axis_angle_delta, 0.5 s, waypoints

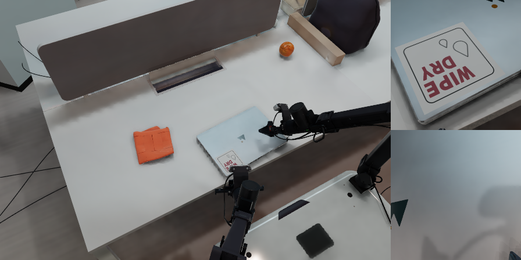R 347 -94 71, 60 42 -68, 0 -85 -53, 88. L 227 142 75, 79 -36 -49, -42 -91 -1, 0. Camera -157 526 1115, 51 -28 -82, -47 -88 1

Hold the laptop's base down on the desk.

right position: -6.8 5.9 2.9; rotation: 0.70 0.06 -0.71 36.8
left position: 0.0 0.0 0.0; rotation: 0.02 0.97 0.25 0.2
